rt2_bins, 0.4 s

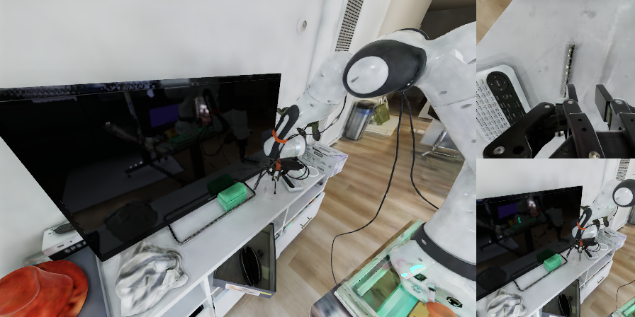R 585 38 89, 4 -2 -100, 55 84 1, 26. Camera 49 577 684, 74 -40 -54, -47 -88 2

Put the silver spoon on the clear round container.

0 142 110 129 128 129 116 178
